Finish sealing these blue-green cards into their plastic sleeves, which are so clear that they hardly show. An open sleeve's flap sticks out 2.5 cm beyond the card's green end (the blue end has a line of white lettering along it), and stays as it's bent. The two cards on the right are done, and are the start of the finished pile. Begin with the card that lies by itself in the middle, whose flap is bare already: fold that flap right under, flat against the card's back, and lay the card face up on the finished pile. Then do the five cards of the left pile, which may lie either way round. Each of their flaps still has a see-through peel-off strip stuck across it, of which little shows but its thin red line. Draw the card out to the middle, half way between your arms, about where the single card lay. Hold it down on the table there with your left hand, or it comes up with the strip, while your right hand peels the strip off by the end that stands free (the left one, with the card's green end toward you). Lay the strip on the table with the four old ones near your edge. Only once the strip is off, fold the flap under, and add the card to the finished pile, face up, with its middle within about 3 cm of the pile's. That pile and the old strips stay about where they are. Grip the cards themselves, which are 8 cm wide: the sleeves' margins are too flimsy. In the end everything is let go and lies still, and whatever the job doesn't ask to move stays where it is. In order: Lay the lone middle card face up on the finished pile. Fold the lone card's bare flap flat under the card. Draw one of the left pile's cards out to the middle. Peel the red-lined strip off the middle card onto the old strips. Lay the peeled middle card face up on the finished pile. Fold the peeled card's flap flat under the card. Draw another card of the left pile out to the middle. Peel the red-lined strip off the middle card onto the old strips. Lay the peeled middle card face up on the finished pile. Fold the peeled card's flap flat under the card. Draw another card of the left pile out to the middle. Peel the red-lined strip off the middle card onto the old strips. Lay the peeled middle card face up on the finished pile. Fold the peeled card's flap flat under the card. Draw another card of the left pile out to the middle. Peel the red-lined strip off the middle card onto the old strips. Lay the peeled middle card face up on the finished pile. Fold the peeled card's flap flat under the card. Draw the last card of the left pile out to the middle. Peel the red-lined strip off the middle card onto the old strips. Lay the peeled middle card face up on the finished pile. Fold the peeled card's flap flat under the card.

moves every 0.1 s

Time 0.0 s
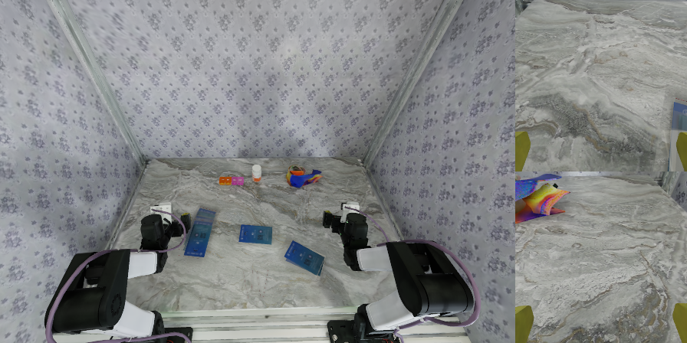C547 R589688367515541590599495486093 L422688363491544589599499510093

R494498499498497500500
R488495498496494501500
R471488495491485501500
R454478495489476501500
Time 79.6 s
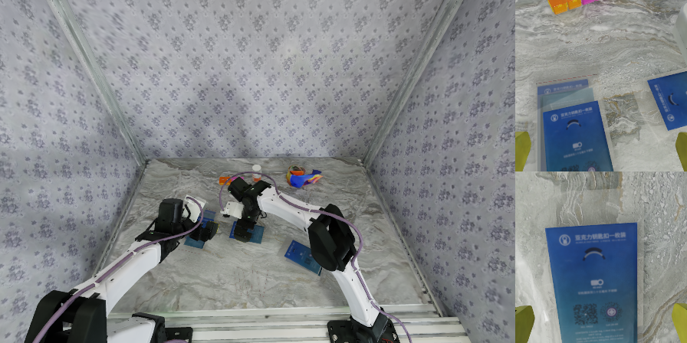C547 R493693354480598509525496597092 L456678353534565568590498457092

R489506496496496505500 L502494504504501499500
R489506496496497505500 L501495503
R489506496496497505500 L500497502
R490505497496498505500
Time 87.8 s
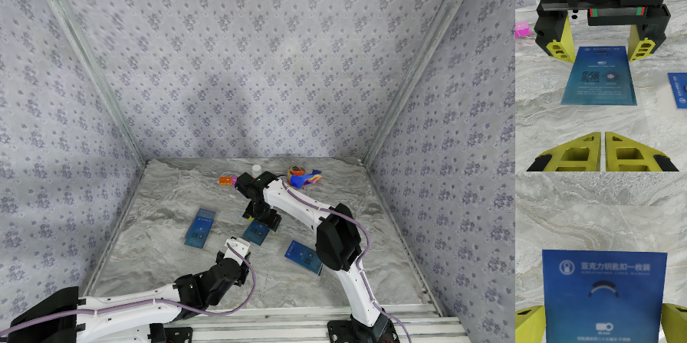C547 R510686352504600508589501455075 L495675324541544580589501455000

R501506500
R500506500
R500506500
R500506500
R500505500
R500505500
R500505500
R500505500
R500505500 L501501503
R500505500 L502501506
R500505500 L504501513
R500505500 L508499517
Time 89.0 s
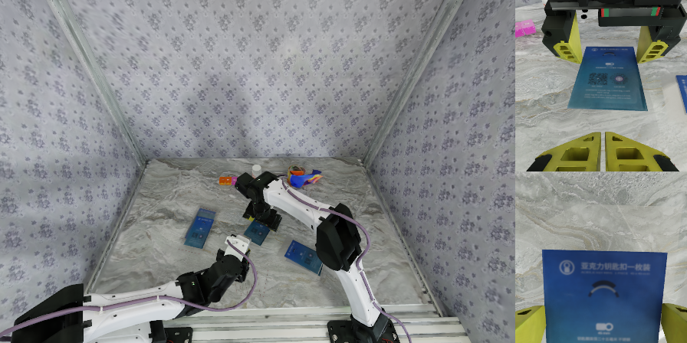C547 R510686352504600508589500455075 L494676327537545581591501458000

R500505500 L510503514
R500504500 L511506508501505499500
R500502500 L509516501501506500500
L507523499501505500500
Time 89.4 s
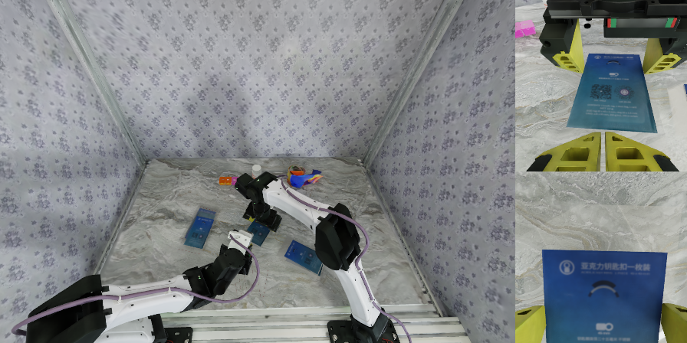C547 R510687352505600508589499455075 L496678331537544582591499459000

L504529496501505501500
L501532495500505501500
L502522497501505500500
L504514500501505500500
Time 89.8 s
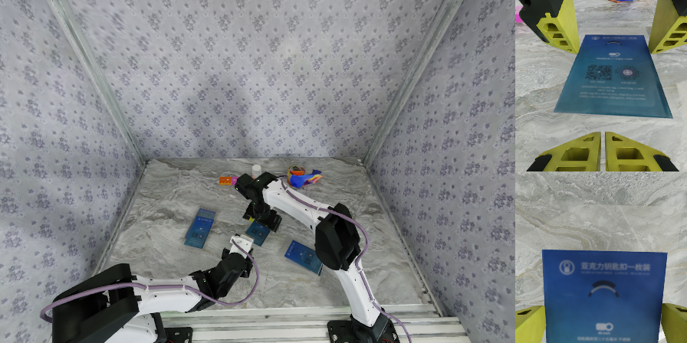C547 R510687352505600508589499455075 L497686332537544582591500459000

L507507506501504500500
L510505510501504501500
L511503510501505501500
L513499509501505500500
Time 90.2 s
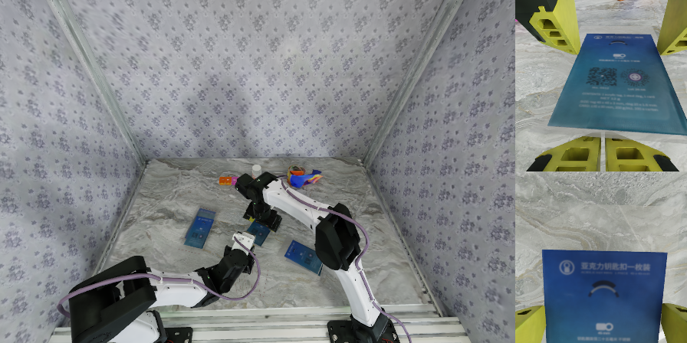C547 R510687352505600508589499455075 L498688335536545582592500460000

L510497504501506500500
R498500499 L509496501501505500500
R497500498 L507496499501505499500
R497500498 L507496499502505499500
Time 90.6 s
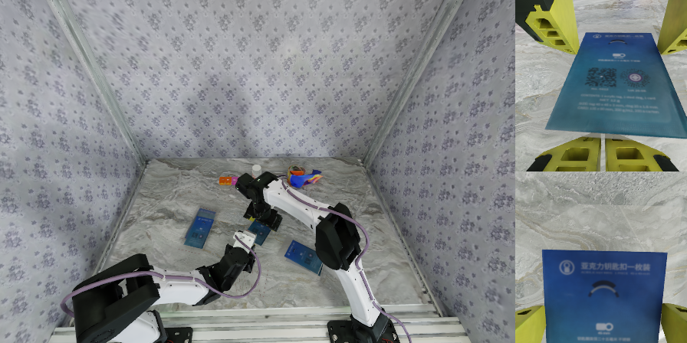C547 R511687353505600508589499454075 L498688336537545581591500459000

R498500499 L507496499502505499500
R498500499 L507496499502505499500
R498500499 L507496499501504499500
R498500499 L506496500501503499500
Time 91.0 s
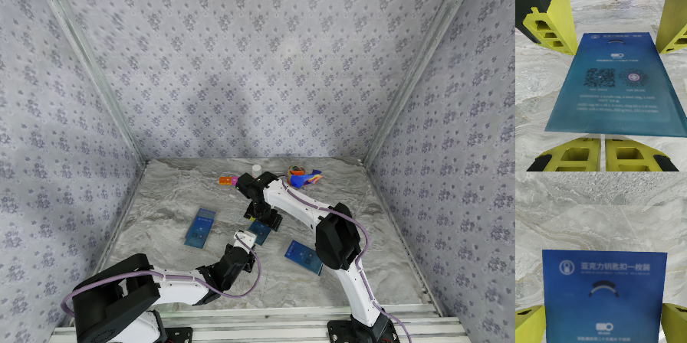C547 R511687353505600508589499455075 L499688336538545581590501457000

L505496499
L504496500
L504496500
L503496500
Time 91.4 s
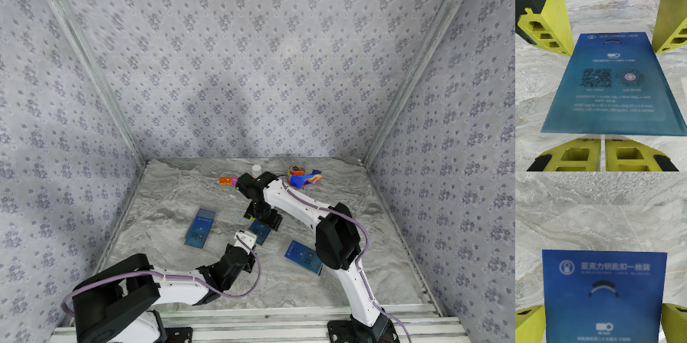C547 R511687353505600508589499455075 L499688336539545580590501456000

L503496500
L502497501
L502497501
L502497501
L502497501
L501497501
L501497501
L501497501
L501497501
L501497501
L502497500
R500500502 L500497497
R502500504 L497498494
R504497509 L492498488
R507494513 L488498483499499500500
R511492510501492500490 L476498488491498504514
R518491504501485499490 L465504497483496509509
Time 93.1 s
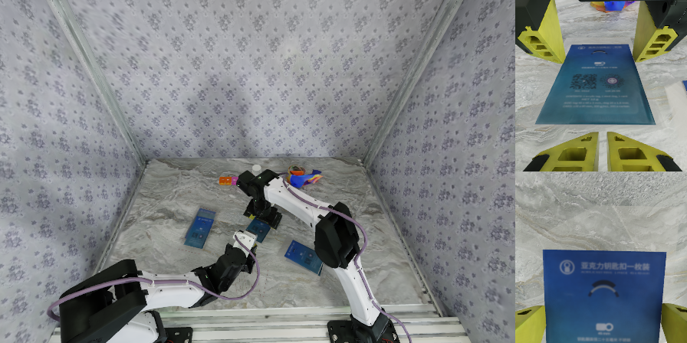C547 R511687355504600508589500455075 L500684334542542580589499454002

R528491492503471498490 L444514511467493518528
R534487483505459500490 L428529518453491527520
R539476479509446504490 L414543515439492532540
R537469482513437508490 L406553505427494535534
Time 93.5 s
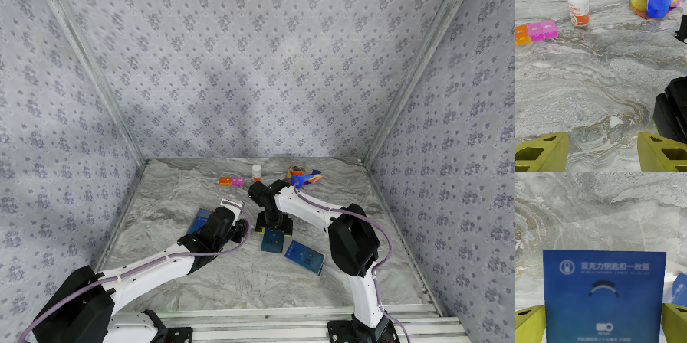C547 R523690345505600504600495492075 L486672353531559574594495466050

R537472482514431509490 L399562501418495536540
R536479482514428509490 L391562497410495535526
R534484483512430509490 L393559489412495530522
R531486483512432509490 L397554481413495526511
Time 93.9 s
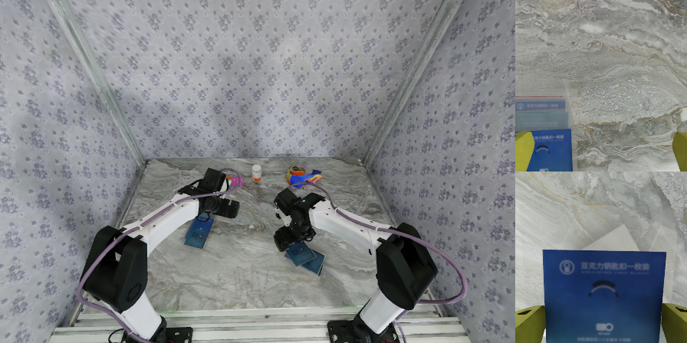C547 R538687335494599508586501552075 L469679368512589544597500474090

R522488489511442509490 L412554468423496521505
R515490491510452508490 L428553454432497517500
R506497497509466507490 L449545440443499513500
R502504500507478505490 L469533429455501509500
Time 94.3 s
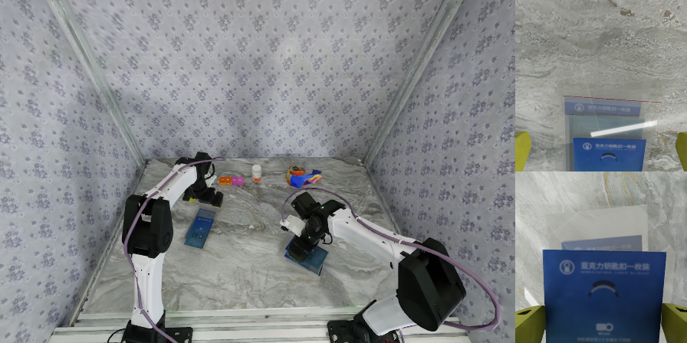C547 R543688330485599506558504582075 L450691376500600509598501481092

R499507503507487505490 L485516429465502507500
R498507505507492504490 L493508440473503505500
R499503506506495504490 L493507446475502505500
R499499507506496504490 L493507449477502505500
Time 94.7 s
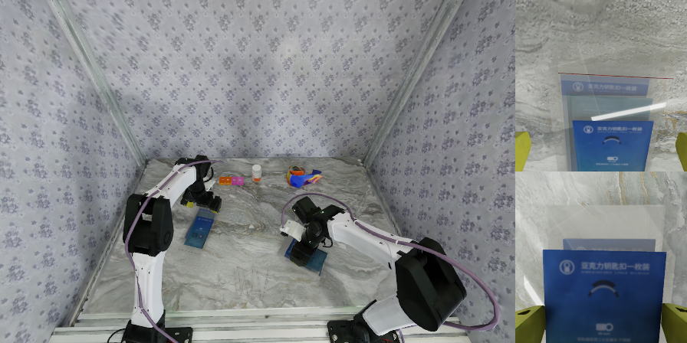C547 R543692330483598506552503586075 L449692372500600502598501479092

R499496507505497504490 L493507449477501505500
R500496505505498503490 L493507450477501505500
R501496504504498502490 L493507452478501505500
R501496503504498502490 L492507456480500505500
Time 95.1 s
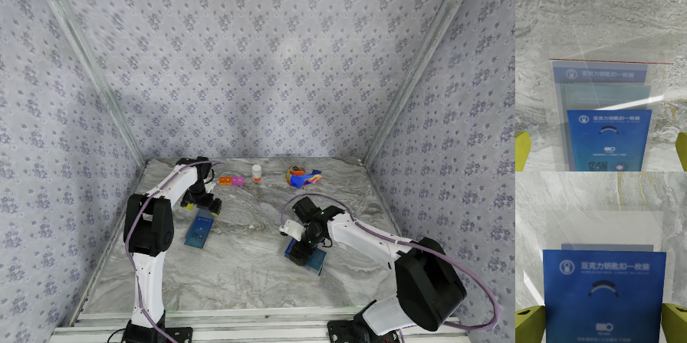C547 R543693330482598508551502586075 L450693368499600496598500478092

R501495504503499502490 L492505461482500504500
R500494503503499502490 L493503468485500504500
R500494502503499502490 L494500476488500503500
R499495501 L495500481491500503500
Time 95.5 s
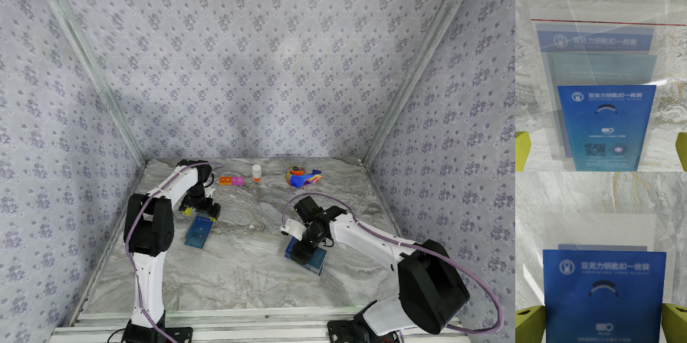C547 R543691331481598510550501587075 L449693362497599487598500478092

R500498500 L496501486493500502500
L497500491495500501500
L498501494
L499500498
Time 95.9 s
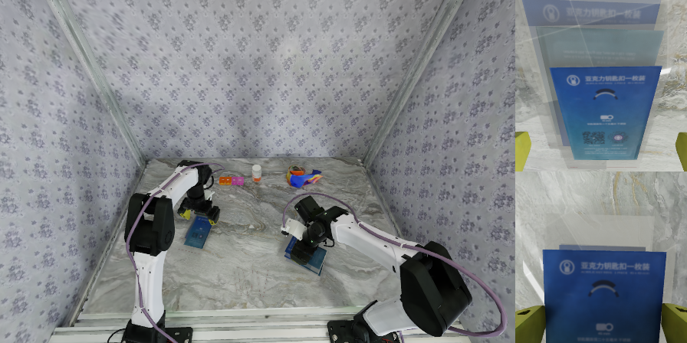C547 R543691331480597511549501587075 L448694359496598481598499478092

hold
L500499502
L500499502
L500499503
L500499503
L500499502
L500499503
L500499502
L500499502
R500503500 L500502502
R500506500 L501505503502500500500
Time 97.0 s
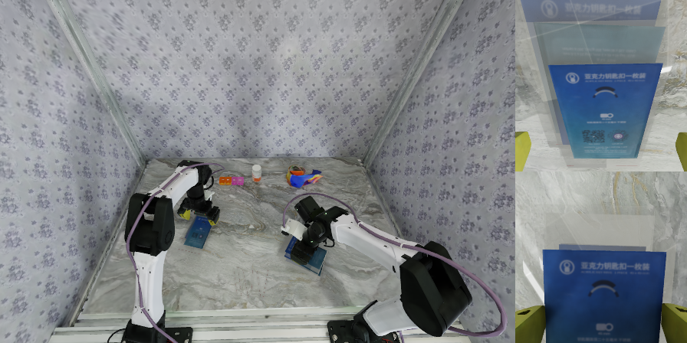C547 R543691331480597511549501587075 L448694359496598481598499478092

R500512500 L502512503
R500517500 L502519503503499500500
R500518500 L502522501
R499516501 L503521502503499500500
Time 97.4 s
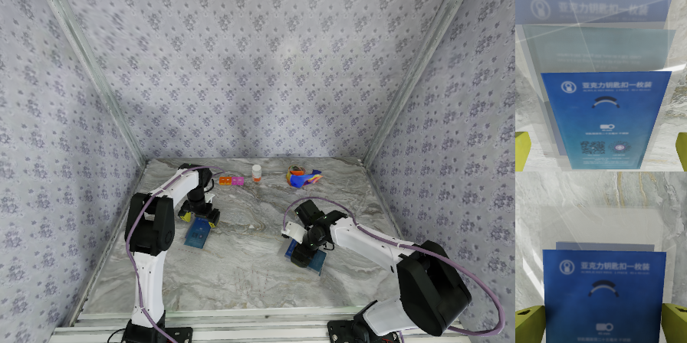C547 R544695330480597511549501587075 L448697358496598481598499478092

R499513502 L503516504503499500500
R499511502 L503513505503499500500
R499510501 L502510504
R500509500 L502509502
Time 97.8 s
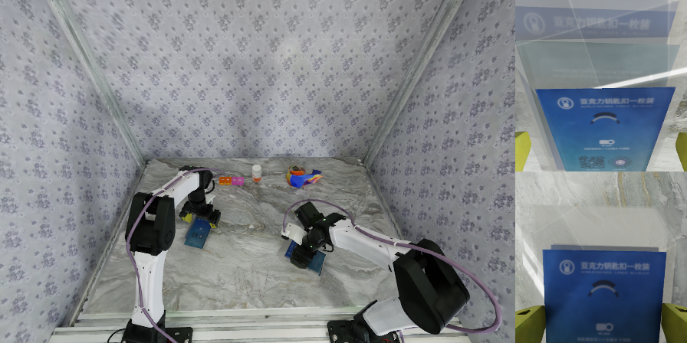C547 R543697331480597511549500587075 L448699359497598483597499478092

R500508500 L502508500
R500507500 L501507500
R500506500 L501507500
R500506500 L502506500
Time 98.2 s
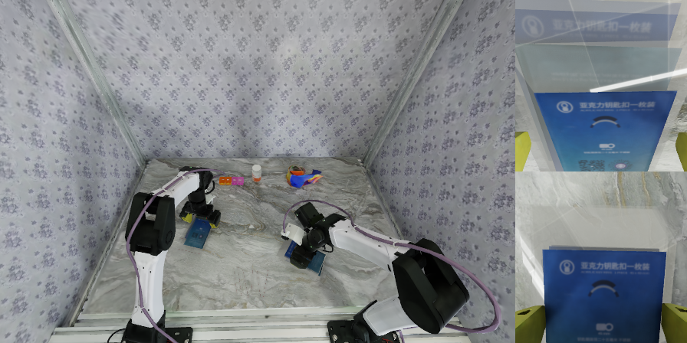C547 R543698331480597512549500587075 L449700359497599483597500478092

R500505499 L501505500
R500504499 L501503500
R500502500
hold
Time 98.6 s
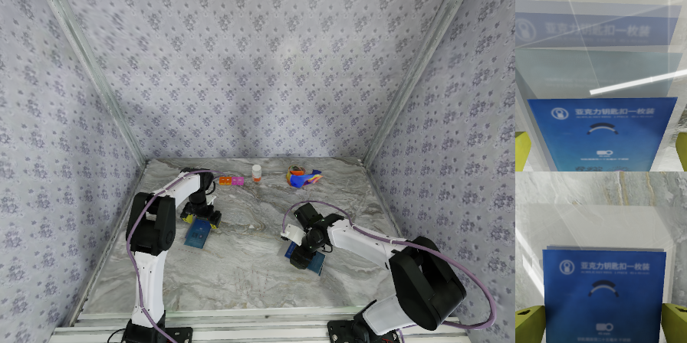C547 R543699331480597510549501587075 L449701359497599484598500478092

hold
hold
hold
hold
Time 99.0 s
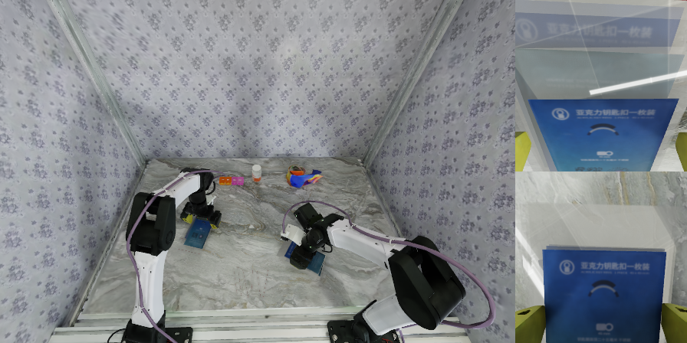C547 R543699331480598510549501587075 L449701359496599484598500478092

R500499500500500500517 L500500499500500500484
R500499500500500500517 L500500499500500500484
R500499500500500500512 L500500500500500500490
hold
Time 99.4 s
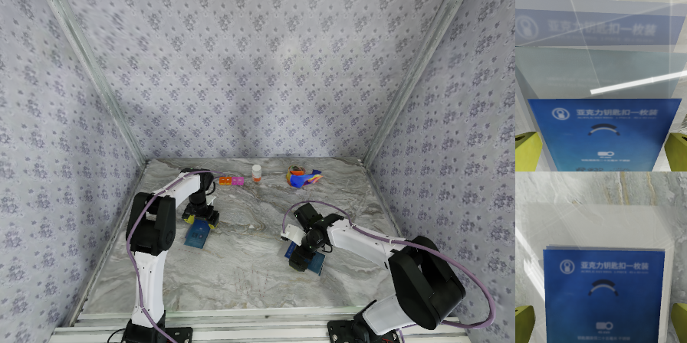C547 R543699331480598510549501587091 L449702359496599484598500478077

hold
hold
L501499500500500499488
L501499500500500499488
L501499500500500499490
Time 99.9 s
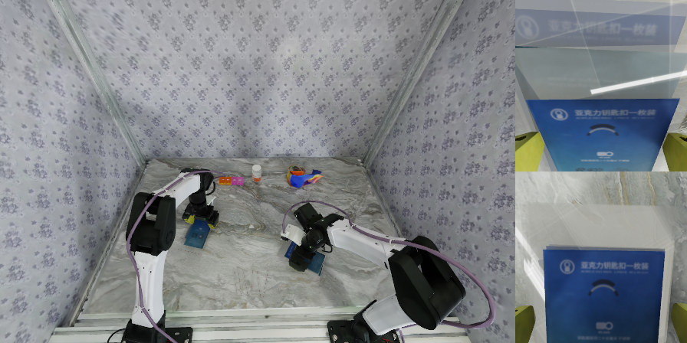C547 R543699331480598510549501587091 L449702359496599484598501478074

L501499501500500499491
L500499501500500500491
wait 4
L500495501
L500491501
L500479500
L500468499
R499498501 L502463497499497500490
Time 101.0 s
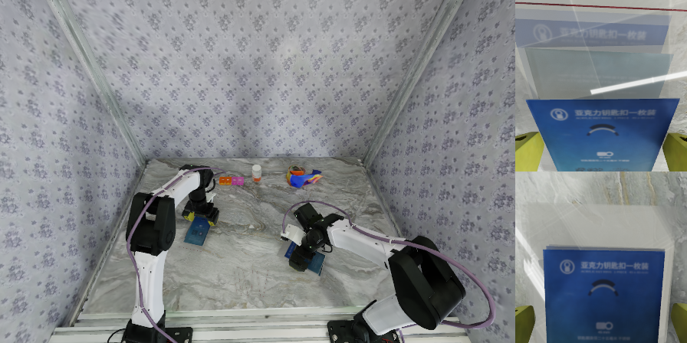C547 R543699331480598510549501587091 L449697361496599485598501479074

R499497501 L503462494499495500490
R499489501 L512471490498484500490
R499481501 L521478488498474500490
R500469500 L536483488499459499490
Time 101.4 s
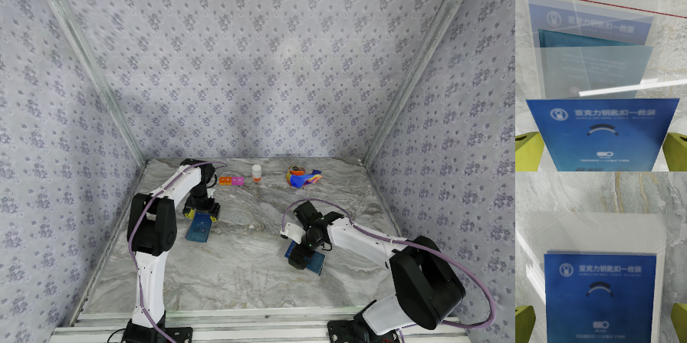C547 R543697332480597511549500587091 L452692360497599483600502493074

R501460498500501500500 L546485489500447498490
R498460496501508502500 L553486489501437498490
R495466494501515503500 L556486491501431498490
R487480494502529505500 L557487493503427498490
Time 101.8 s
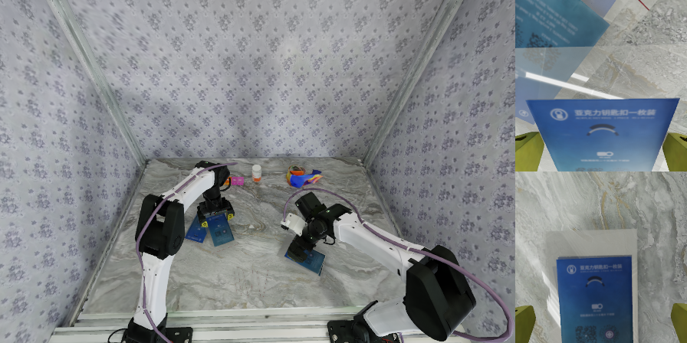C547 R541686334477596515554499584091 L466692357502598482592505539074

R479488496504540507500 L556487494503426498490
R472493502510553508500 L550489496504431498490
R469495510516563508500 L545491500505437497490
R469498516520569507500 L533500502505451497490
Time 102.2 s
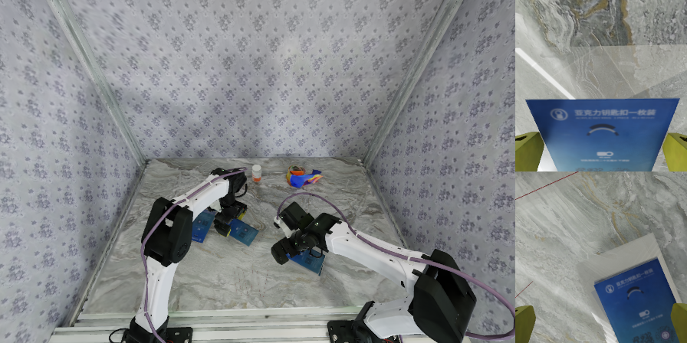C547 R530684329481594528585501553091 L483694353509599487546507588074

R469500521523572506500 L523507504505463497490
R468506526523566504477 L513511505505476496490
R466506529524559503477 L508512507505485496490
R473509526521544503460 L506508507505492496490
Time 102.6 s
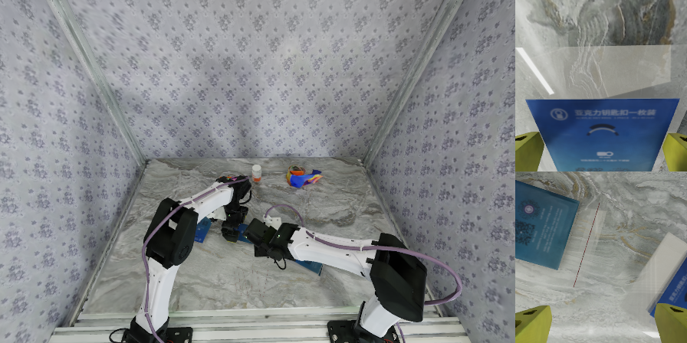C547 R516689333501589546600499500062 L486701353511599491524507597074

R482514521517532501470 L506505507505496496490
R496515513512520498473 L505504505504497497490
R501512509510512498488 L503505504503498498490
R503505507509507498494 L502504503503498498490
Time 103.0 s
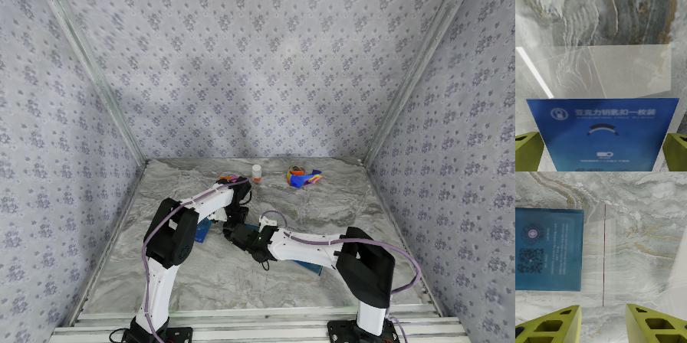C547 R513694336510586550598500480029 L488702353513599492523505597074

R502501506508504498500 L501503503503498499490
R502501505507503497500 L501502502502498499490
R502502504507502496500 L501502502
R502502504507501496500 L500502502
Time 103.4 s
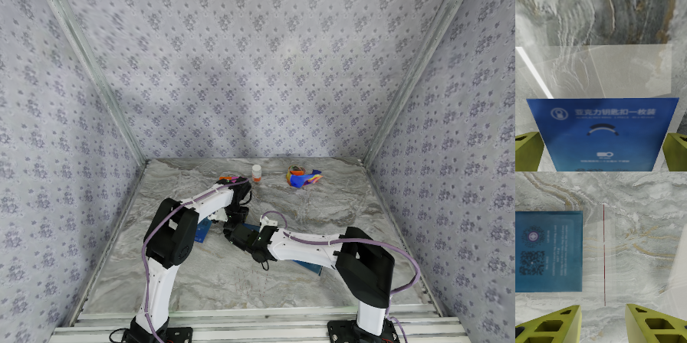C547 R513694337510585551598501478029 L488703354514599493522504597074

R502501504506501496500 L500502501
R502500504505501497500
R503500504504501498500 L498501498
R502500503503501499500 L498501498
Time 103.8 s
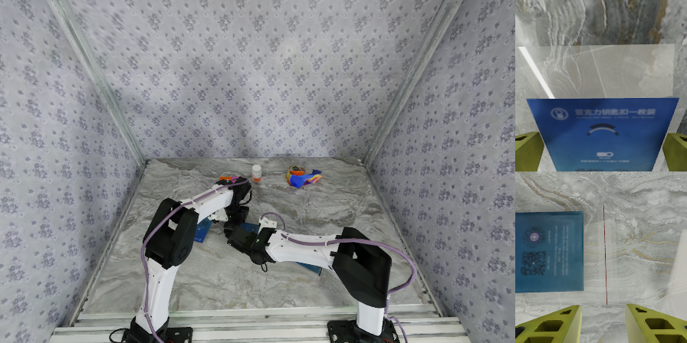C547 R513694338513583555597500477029 L488703355515599495521502598074

R502500501 L498501498
R502501499 L498501498
R502502498 L498501498
R502503498 L498501498
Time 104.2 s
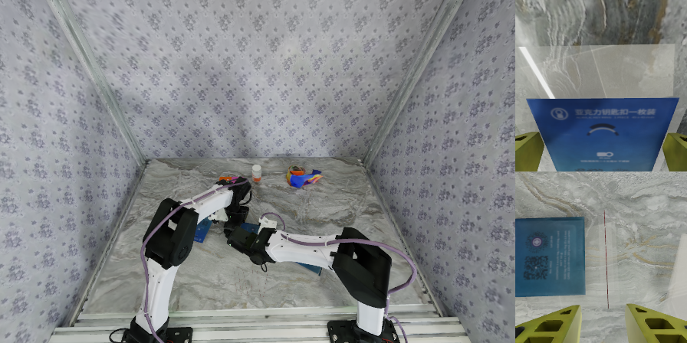C547 R513694338513582556597500477029 L488703355515599495521502598074

R502502498 L498501498
R501502499 L498501498
L498501498
L498501498
R501503500 L498501498
R501506500 L498501498
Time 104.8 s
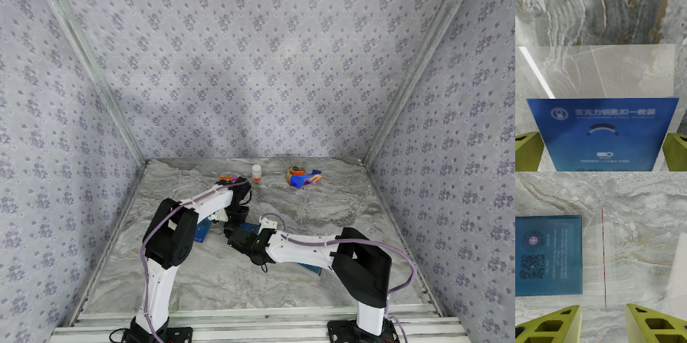C547 R513694338513582556597500477029 L488703355515599495521501598074

R502513501499499500500 L498501498
R503518503 L499501498
R502519503 L499501498
R500517504 L499501498
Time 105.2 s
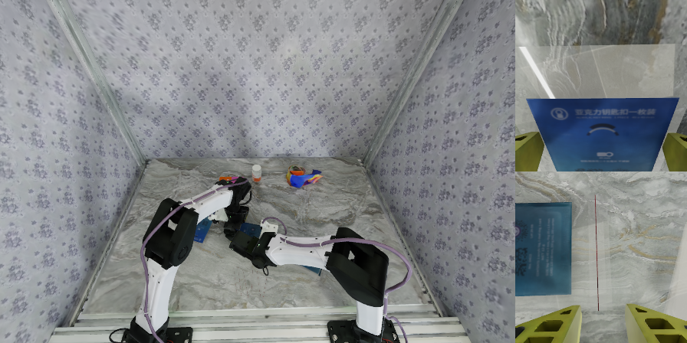C547 R515699337514582556597499477029 L488703355515599495521501598074

R497512504 L499500498
R498509504 L499500498
R499506503 L499501498
R500504503 L499501498
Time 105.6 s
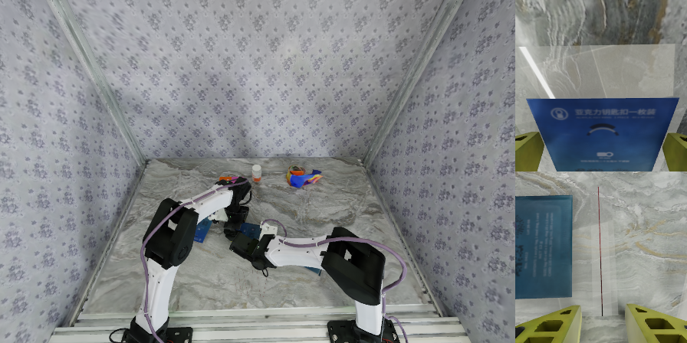C547 R514702337513582556597500477028 L488703355515599495521501598074

R500503502 L499500498
R501503502 L499500498
R501503502 L499501498
R501503502 L499501498
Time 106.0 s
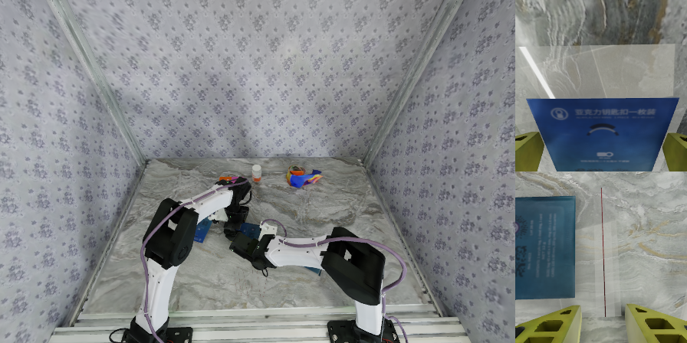C547 R514702338512581557597501478028 L488703355515599495521501598074

R502503501 L499501498
R502503501 L499500498
R502503500 L499500498
R502503499 L499500498
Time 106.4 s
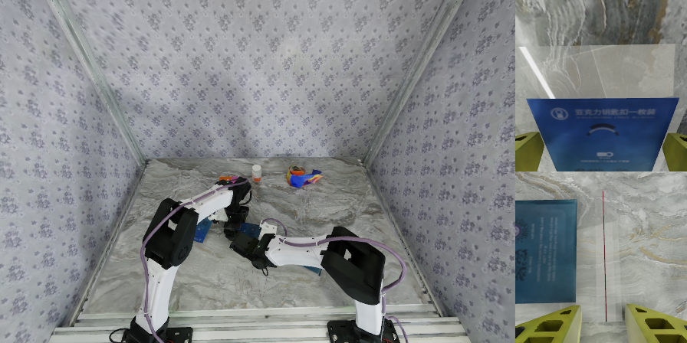C547 R514702338512581557598501478028 L488703355515599495521501598074

R501503498 L499500498
R501503498 L499500498
R501503498 L499500498
R501503498 L499500498
R500502499 L499500498
R500502498499499500471 L499500498
R500502498499499499471
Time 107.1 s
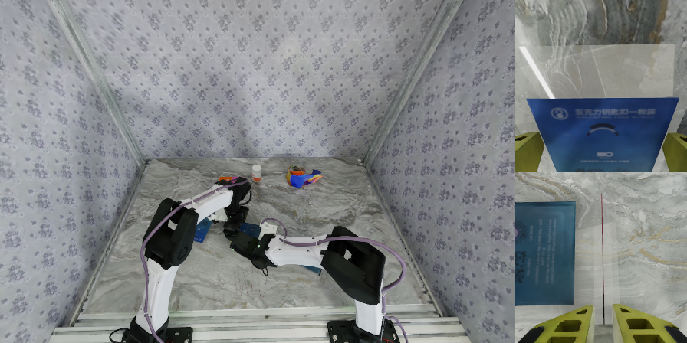C547 R514702339512581557598501478011 L488703355515599495521502598074

R500502498499499500489
R500502498499500500492
R500502498499500500492
R500502498499500500492
R500502498
R500502498
R500502498
R500502498
R500502498
R500502498
R500502498
R500502498
R500502498
R500502498
R500502498
R500502498
R500502499
R500502499
R500499500
R501496500
R502488505501500500491
R503480509503500499491
R504469517505500499491
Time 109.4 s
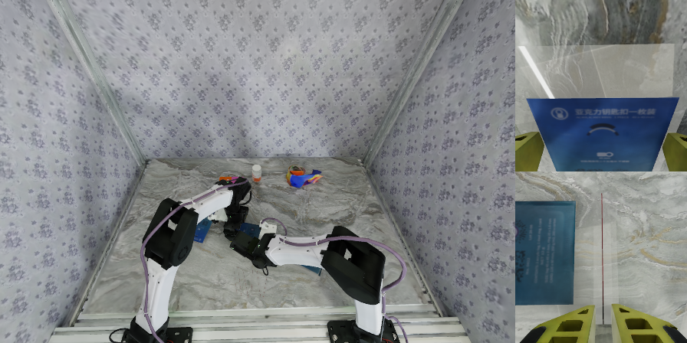C547 R514702339512582556598500480010 L488703355514599495521502598074

R506458525507500499491
R507446533510501498491
R508435541515501498491
R507427544518502499491
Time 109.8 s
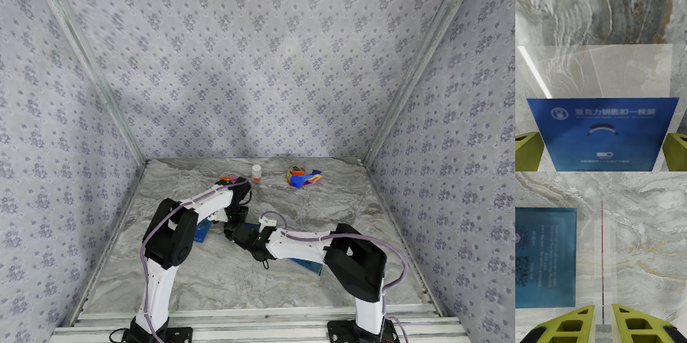C547 R515699342513584553598496482010 L488703354515599495519502598074

R507423542519502500491 L499501499500503500490
R496428519514498501491 L500501503
R487433501509494502491 L500501503
R475444474499490502491 L501501504
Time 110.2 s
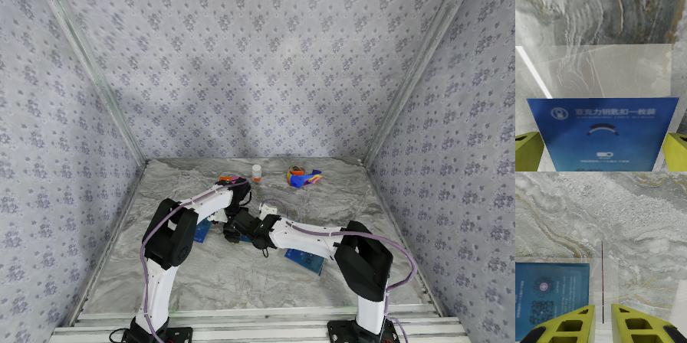C547 R513689347512582557598498482010 L488703353514599493521504598074

R465453452491486503491 L501501505
R458461439487483504491 L501501505
R462469436484484503491 L501501505
R474479449486489502491 L501499505
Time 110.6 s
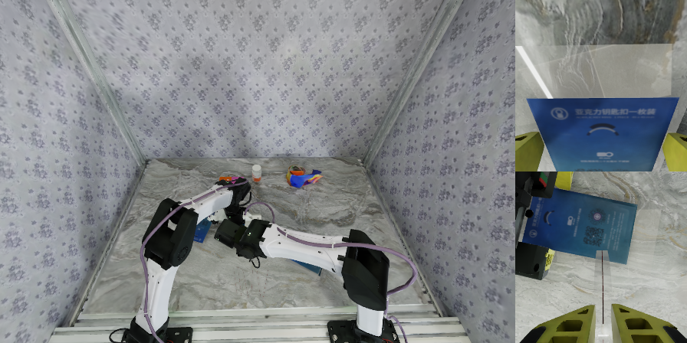C547 R500683330500590544600500501010 L488703353514599493522504598074

R481487462489493501491 L501498505
R491502475494496500491 L501496505
R496510483 L501495505
R498516483 L501495505
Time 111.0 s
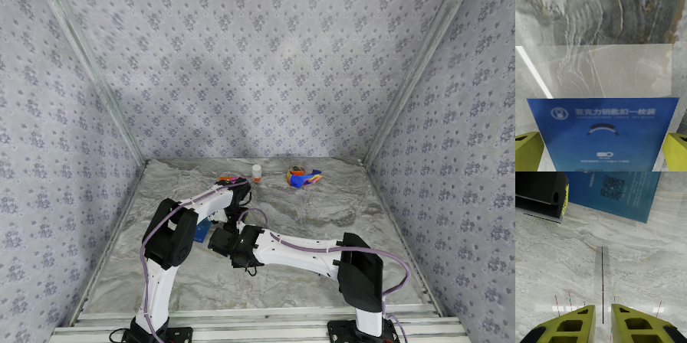C547 R498687321501594534600497506010 L488703353514599493522504598074

R497522481503500502491 L501495505
R492522481505500504491 L501495505502499499514
R487519482506500506491 L501495505502499499505
R486512489507501507491 L502495506502499499516
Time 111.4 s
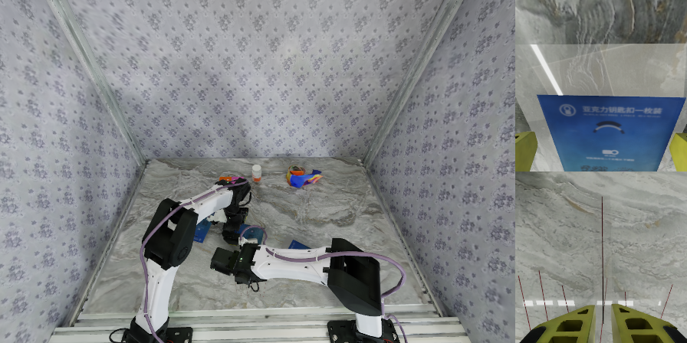C547 R500698314504595532600494507010 L487703352514599492522505597083

R486505496507501508491 L503496509504499499510
R486496502507501508491 L503496510504499499508
R486491505507501507491 L504497513505499498500
R488489505507501506491 L504497513505499498500
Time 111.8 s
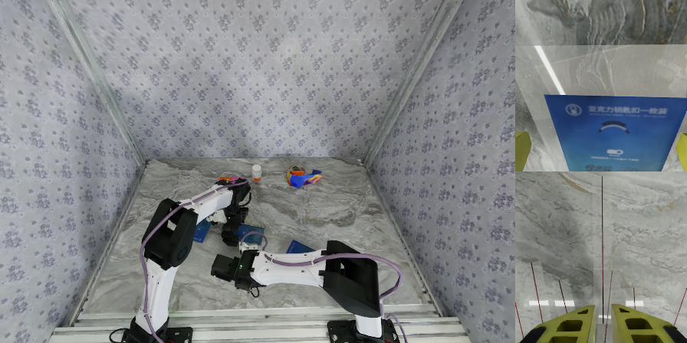C547 R500702312503595532600495506010 L487702351513599490522507597092

R488489505506500505491 L504497512505499498500
R488489505506500505491 L504497512505499498500
R488489505506500505491 L504497512505499499500
R489489504506500505491 L504497511505499498500
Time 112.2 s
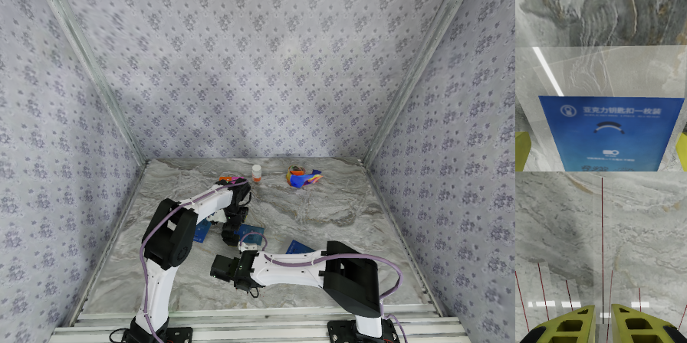C547 R498702312501594533600497506010 L487702352513599492522505597092

R492489504506500504491 L504497509504499498500
R496490505504500502491 L504497507503499498500
R500491505503500501491 L503497504
R500492504 L502497502
